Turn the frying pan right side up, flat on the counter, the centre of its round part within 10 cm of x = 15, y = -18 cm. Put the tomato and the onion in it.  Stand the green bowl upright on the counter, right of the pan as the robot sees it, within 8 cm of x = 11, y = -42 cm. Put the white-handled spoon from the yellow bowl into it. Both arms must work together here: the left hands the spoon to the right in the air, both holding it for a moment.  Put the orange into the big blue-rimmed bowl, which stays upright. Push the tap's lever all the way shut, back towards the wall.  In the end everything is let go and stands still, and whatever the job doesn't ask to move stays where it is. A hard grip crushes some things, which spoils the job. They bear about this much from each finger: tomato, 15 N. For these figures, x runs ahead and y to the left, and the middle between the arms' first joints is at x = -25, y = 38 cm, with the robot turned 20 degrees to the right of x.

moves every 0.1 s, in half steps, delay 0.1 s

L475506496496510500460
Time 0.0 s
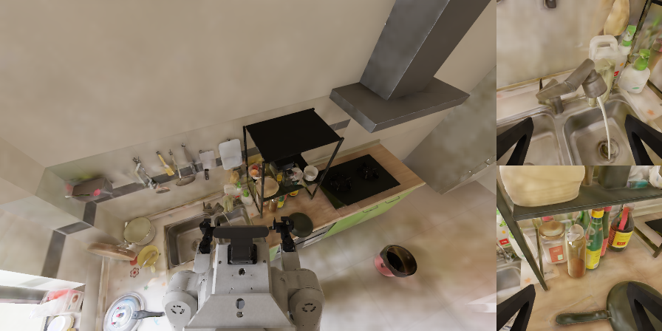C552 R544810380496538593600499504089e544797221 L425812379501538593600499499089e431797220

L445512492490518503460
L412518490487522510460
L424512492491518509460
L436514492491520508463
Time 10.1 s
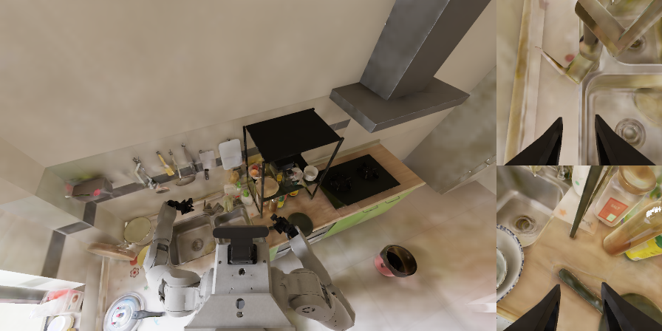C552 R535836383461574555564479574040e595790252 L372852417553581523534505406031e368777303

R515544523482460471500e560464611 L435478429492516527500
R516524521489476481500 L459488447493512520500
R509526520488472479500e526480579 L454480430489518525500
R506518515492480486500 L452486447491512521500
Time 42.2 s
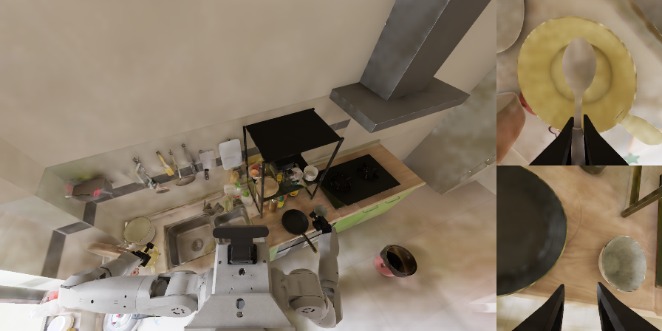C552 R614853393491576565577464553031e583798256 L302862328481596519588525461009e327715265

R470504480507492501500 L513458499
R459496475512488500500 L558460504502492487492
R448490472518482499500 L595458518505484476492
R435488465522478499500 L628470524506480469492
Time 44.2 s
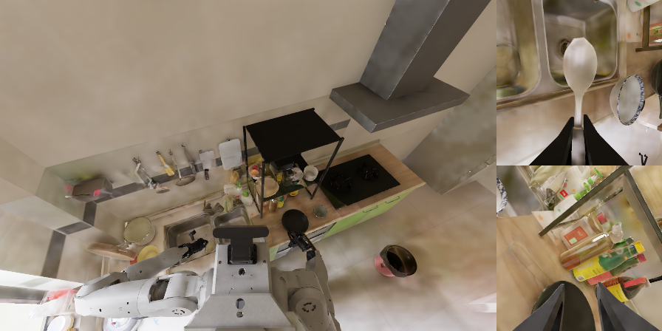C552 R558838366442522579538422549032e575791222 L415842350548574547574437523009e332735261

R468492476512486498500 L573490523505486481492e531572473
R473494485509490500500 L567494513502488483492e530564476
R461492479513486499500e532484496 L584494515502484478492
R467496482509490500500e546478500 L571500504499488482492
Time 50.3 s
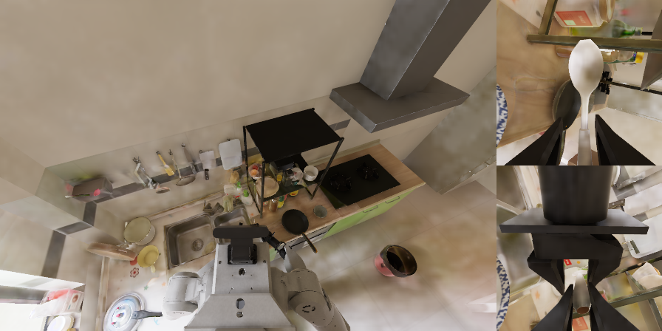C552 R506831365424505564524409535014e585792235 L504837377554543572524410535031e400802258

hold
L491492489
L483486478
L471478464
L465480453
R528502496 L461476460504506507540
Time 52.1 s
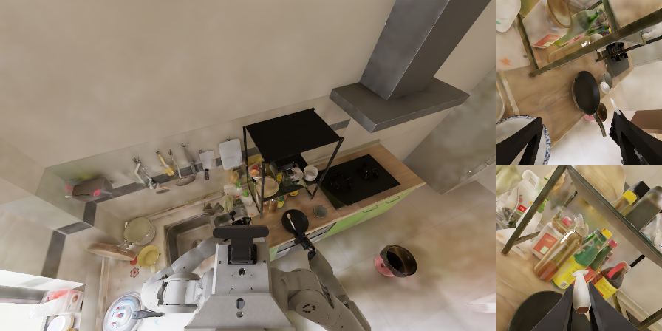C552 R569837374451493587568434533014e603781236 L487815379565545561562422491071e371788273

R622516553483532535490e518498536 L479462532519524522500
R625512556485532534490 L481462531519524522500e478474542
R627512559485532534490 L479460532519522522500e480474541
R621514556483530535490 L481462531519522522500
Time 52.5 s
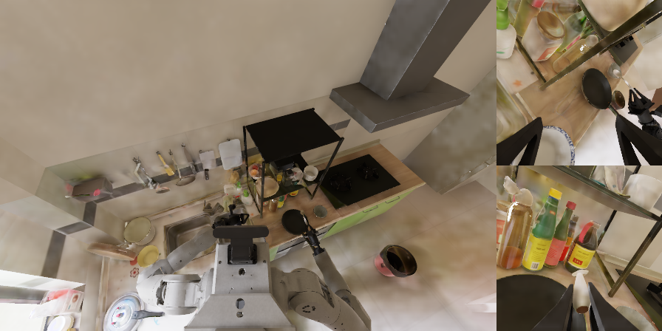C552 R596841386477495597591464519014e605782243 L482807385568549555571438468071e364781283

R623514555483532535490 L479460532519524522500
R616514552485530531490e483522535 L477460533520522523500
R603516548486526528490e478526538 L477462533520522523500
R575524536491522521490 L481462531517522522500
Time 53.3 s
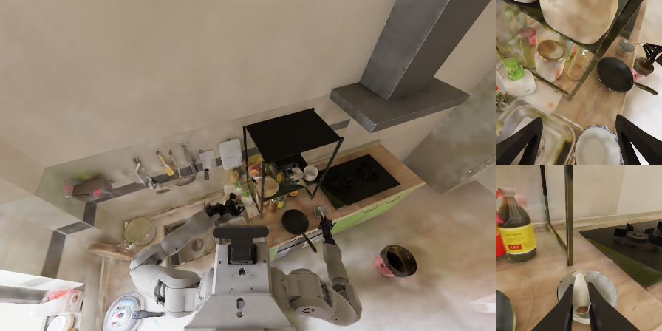C552 R632851400507510599600498493014e602787258 L475793396569557545568473432071e356767300

R516532512499502503490 L479464532516520521500
R510530510 L482468529514518517500
R509530509 L482472526513516516500e483452535
R506530506 L485478522512512514500e483454530
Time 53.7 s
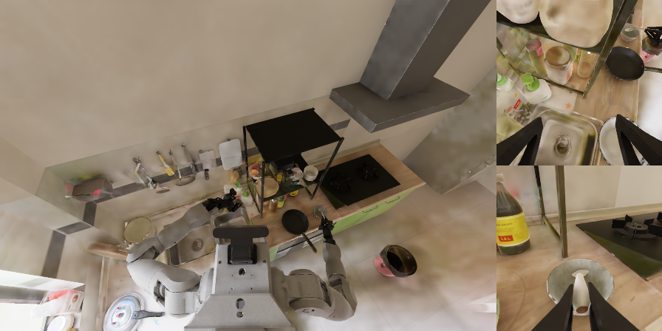C552 R635858401508511599600499492014e599790263 L471788401567562541559489420071e353760307

R506530506 L485476522511510512500
R506524506 L488476520509506509500
R504520507 L493484513506506506500
R501508506 L498496501
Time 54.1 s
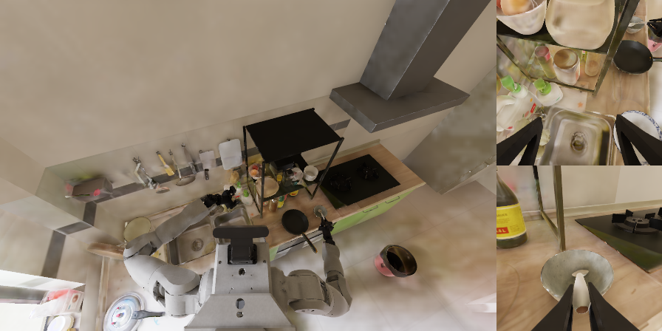C552 R636863401508511599600499492014e596791268 L469784405565564542555499416071e351754311

R500504504 Le494486506
L498504501e496490505
L497498504
L498492508
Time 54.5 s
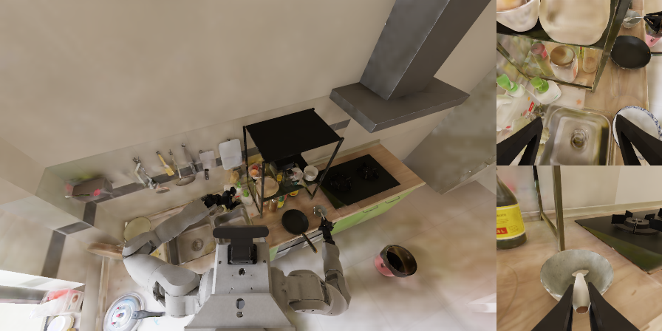C552 R636864402508510599600499492014e596792270 L469785403565565539553499415071e351752312

L498496505
hold
hold
hold
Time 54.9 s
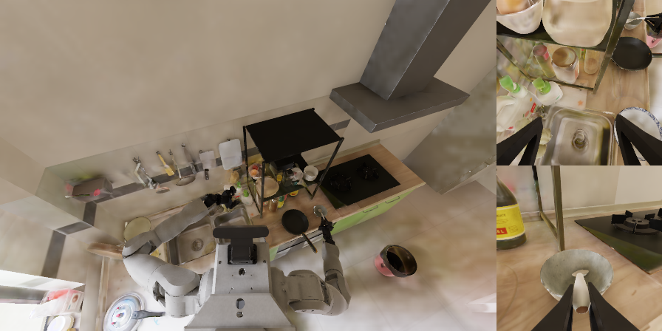C552 R636864402508510599600499492014e596792270 L469784404565565540553499415071e351752312

R498500501500500500523
R500500500500500500523
R500500500500500500518
hold
hold
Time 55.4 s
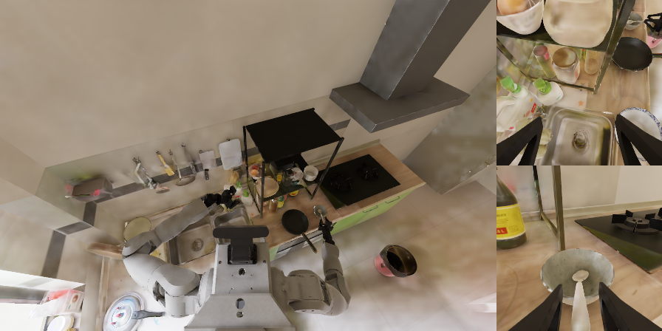C552 R636864402508510599600499492035e596792270 L469784404565565540553500415071e351752312

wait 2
R498494480
R497488458
R492482440
R497478433
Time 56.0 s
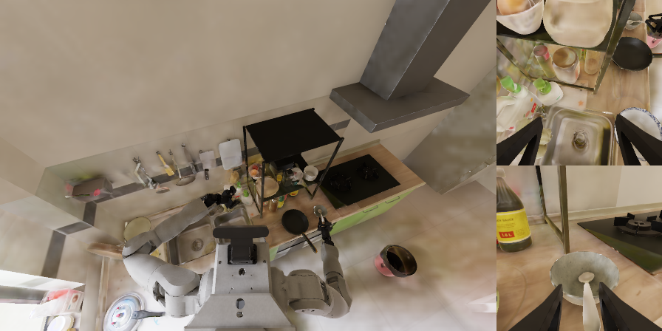C552 R633862399508509599600501492035e597791264 L469784404565565540553500415071e351752312

R496450452
R486424476
R471404493500494500527
R463394503500492500527e532462443
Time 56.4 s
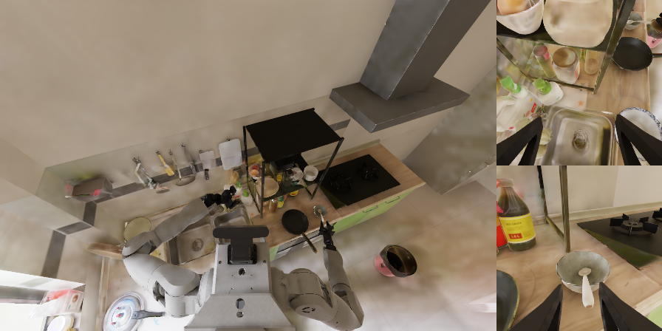C552 R632852391509511599600500491042e603785250 L469784404565565540553500415071e351752312

R440398508496484497514e534460454
R420402513495478498500
R404410517492472498500
R409406521494472497500
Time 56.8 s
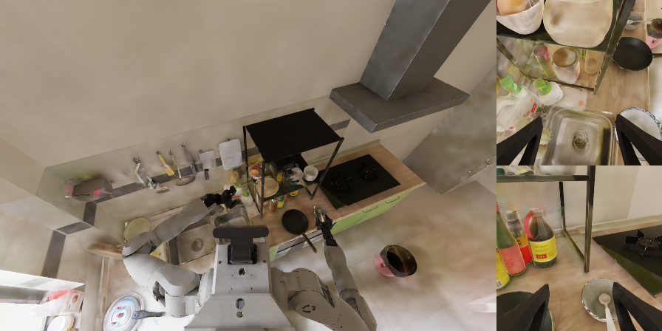C552 R622833394500512599600500500061e609778242 L469784404565565540553500415071e351752312

R412402526495472496500
R410400527495470496500
R407400527495470498500
R409400526495472498500e532470524
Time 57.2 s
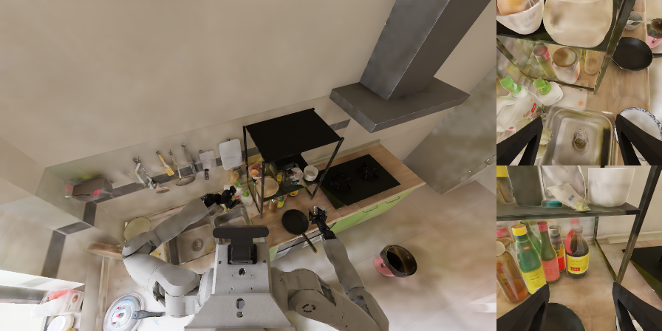C552 R601812399479518596598499522061e618769244 L469784404565565540553500415071e351752312

R406402525494472497500e527476531
R407400527496472497500
R406400532496472497500
R408400536494472494500
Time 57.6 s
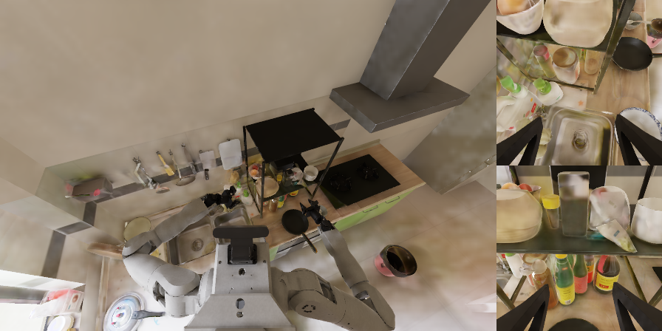C552 R582794404461523589592500540061e624764250 L469784404565565540553500415071e351752312

R416418538493478495500
R449444531497488495500
R457458529497490495500
R463474521494492497500
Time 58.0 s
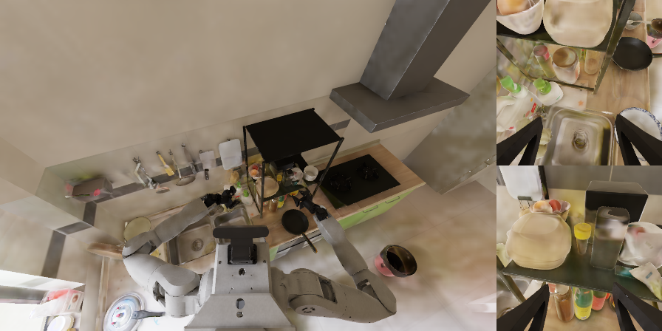C552 R568780410450528582585499552061e629760262 L469784404565565540553500415071e351752312

R461474524493494495500e494510542
R472470525497496495500e491512537
R466464528498496497500
R467478523496496497500
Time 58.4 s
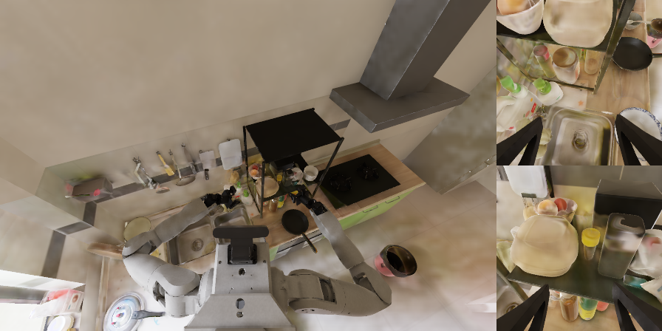C552 R561776415448534578583499555061e628761270 L469784404565565540553500415071e351752312

R464486525493496495500
R471482526494498494500
R468472534497498495500
R474482528495498496500
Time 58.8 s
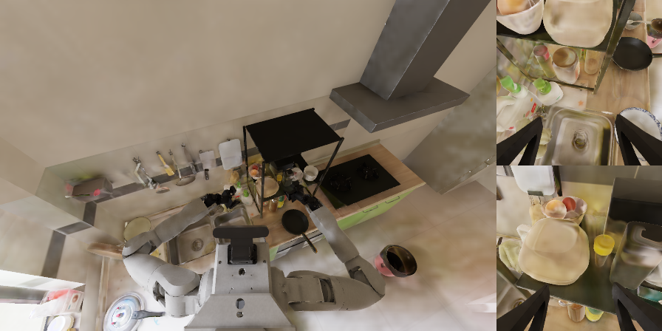C552 R553774418447540575581500558061e626763278 L469784404565565540553500415071e351752312

R458484540491498491500
R444480552487496489500
R424476572482498487500e445522623
R409468587479500487500e429518647
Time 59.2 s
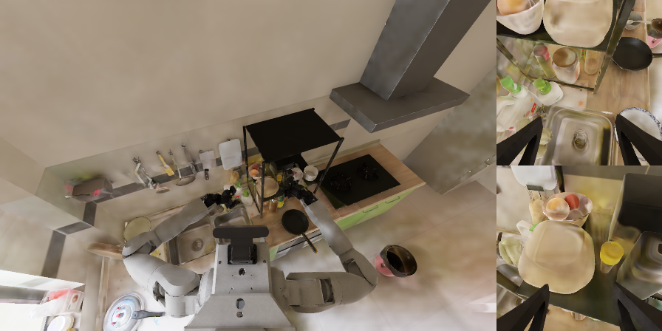C552 R547774424447548570580501559061e621766289 L469784404565565540553500415071e351752312

R395472607474506487500e403520671
R377474624468510488500e387506696
R369478631466516492500e397476704
R363480636462520494500e401448711
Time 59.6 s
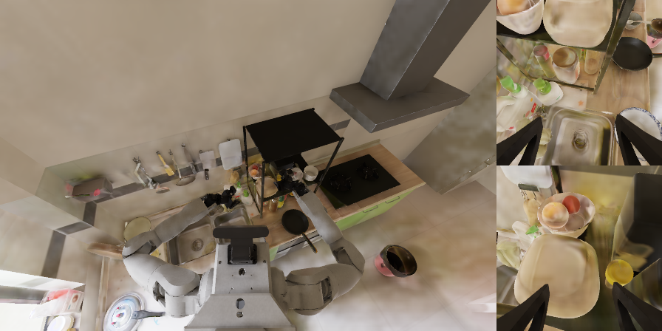C552 R539774432451555568582502557061e615768302 L469784404565565540553500415071e351752312

R357486653457528497500e385430725
R346490671452538500500e362418737
R339496684447546500500e332418741
R330500691444550502500e299418743
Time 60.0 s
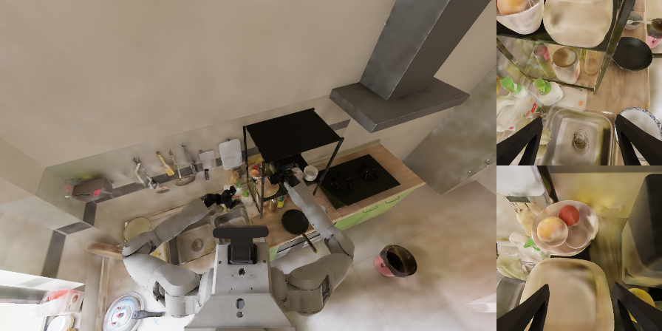C552 R528775446456562565587512548061e605766320 L469784404565565540553500415071e351752312

R330504684443550500500e290414730
R333506673443546500500e285408714
R350516646446536498500e307404688
R371524618449528494500e331402661
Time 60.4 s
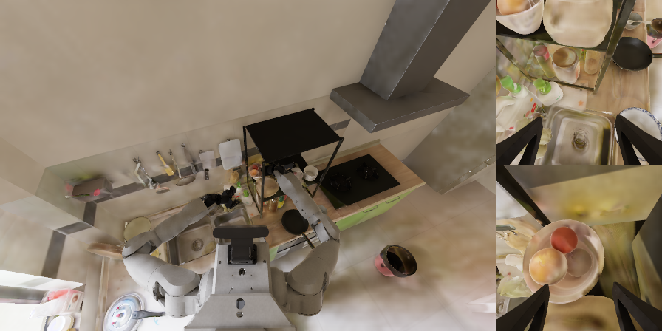C552 R517778462463571560592522531061e591762338 L469784404565565540553500415071e351752312

R397522590458518494500e368406629
R424516565468512493500e403414598
R454504544480508493500e436434566
R477492529491504496500e464458538
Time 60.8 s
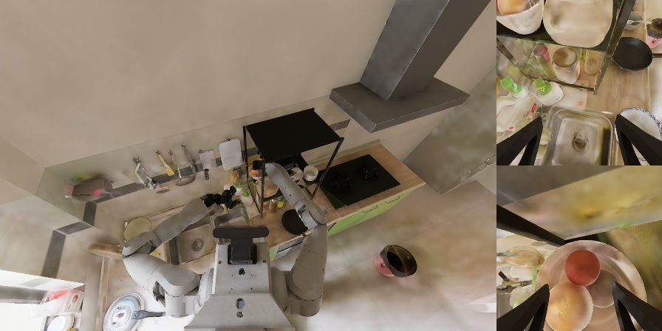C552 R504784472469582547595525519061e576753353 L469784404565565540553500415071e351752312

R494482515
R505494504
R512508500
R508508498
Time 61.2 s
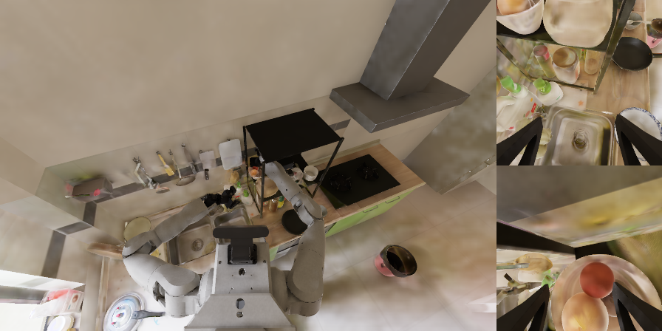C552 R500781475469583546595525519061e571748357 L469784404565565540553500415071e351752312

R505506497
R504504500
hold
hold
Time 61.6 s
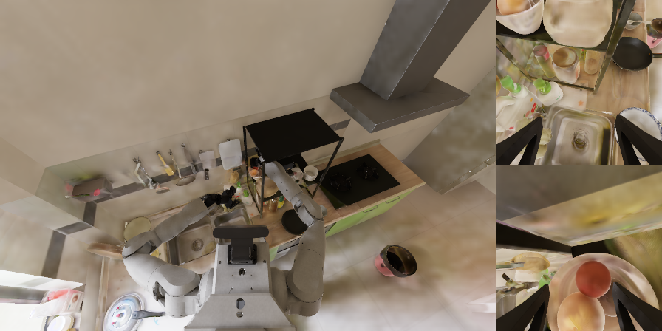C552 R501782475470583546595525518061e571748357 L469784404565565540553500415071e351752312

hold
R505514497496500500500
R510532494493498499500
R507540496
R502542499e511478508
R497540502e511470512
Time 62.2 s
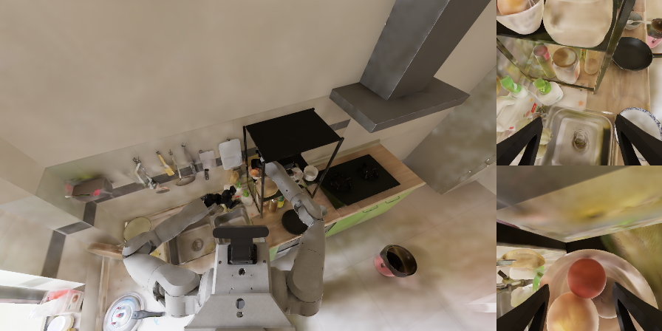C552 R502788474470585543595524519061e572748357 L469784404565565540553500415071e351752312

R502522512
R507508521
R501520513
R493516504e498484508
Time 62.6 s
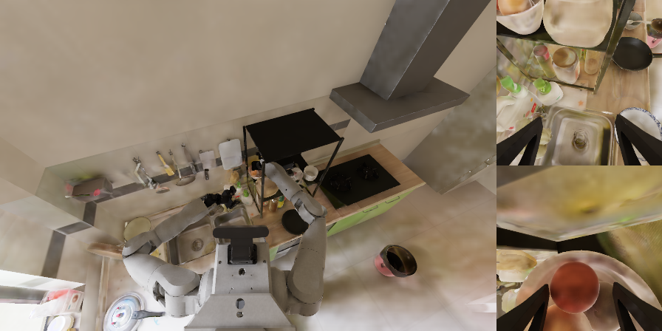C552 R503794476470585543595525518062e573745358 L469784404565565540553500415071e351752312

R493512499e499484507
hold
hold
hold
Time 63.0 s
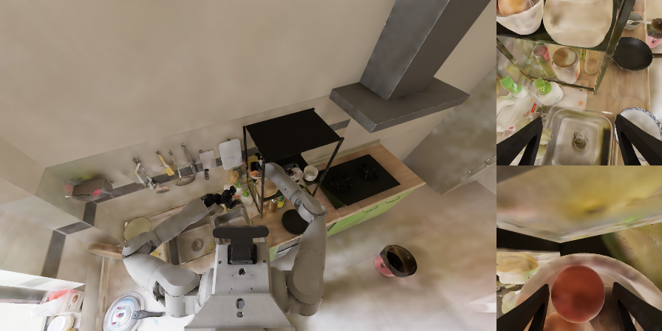C552 R501795476470585543595525518062e572744359 L469784404565565540553500415071e351752312

hold
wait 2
R500500500499500498484
R500500500499500498484
R504500500499500498493
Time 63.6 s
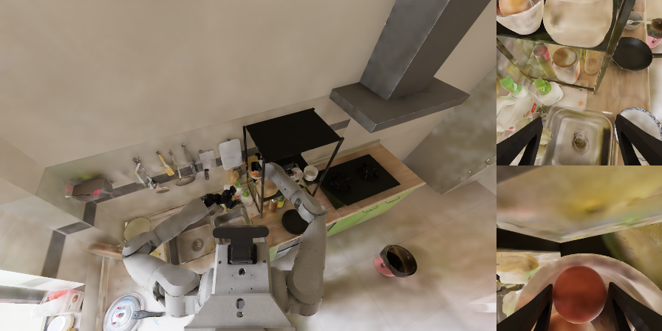C552 R501795476469585543595525518050e572744359 L469784404565565540553500415071e351752312

hold
hold
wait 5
R503474501
R505448502
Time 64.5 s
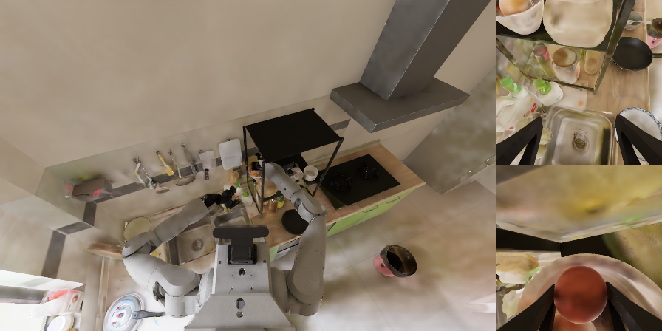C552 R501795476470585542595525518046e573743359 L469784404565565540553500415071e351752312

R510428494505502502500
R510410490512504505500e558462493
R516420475519500505500e577462482 Le494484506
R527428471523496503500 Le492482507
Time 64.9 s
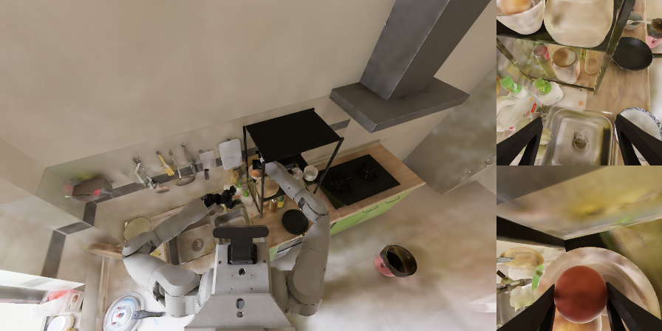C552 R503784473471584545595524518046e580740358 L469785404565565540553499415071e350751312

R545450454526488501500 L497492504
R556476437526480497500 L498492505
R571484419528476496500e627478420
R579484408532472496500e633472405 L503504496
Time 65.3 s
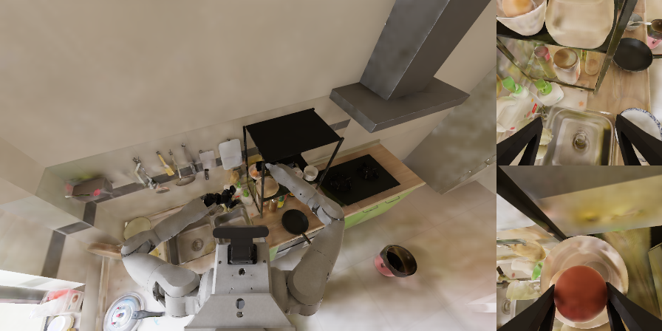C552 R510775464466576556593519531046e597736350 L469784405565564541553500415071e350750313

R590474395537470497500e640468382 Le494482506
R602468379542466497500e646466359 Le493480508
R609478375540470498500e640468348 L497494502
R593486388533474498500e615472365 L497494504
